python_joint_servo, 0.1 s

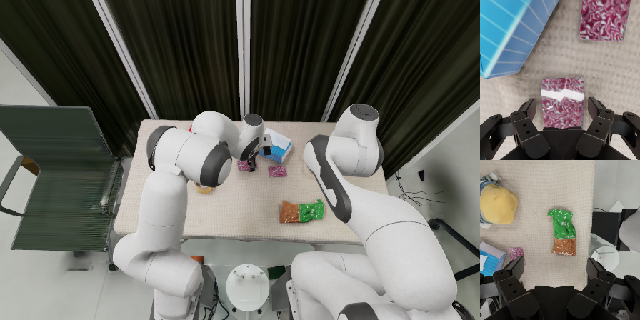R joints -1 -40 -1 -154 1 113 44, 328 -257 306, -2 2 -100, -100 3 2, 85. L joints -20 33 -5 -119 6 151 5, 524 -1 18, 0 1 -100, -98 -18 0, 72. Camera -119 20 1151, 50 2 -86, 5 -100 1
right.servo_j([-0.020, -0.696, -0.020, -2.694, 0.012, 1.977, 0.772])
right.gripper.move(0.085)
left.servo_j([-0.354, 0.572, -0.088, -2.078, 0.107, 2.640, 0.079])
left.gripper.move(0.072)

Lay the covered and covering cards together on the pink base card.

left.servo_j([-0.334, 0.557, -0.081, -2.121, 0.102, 2.670, 0.108])
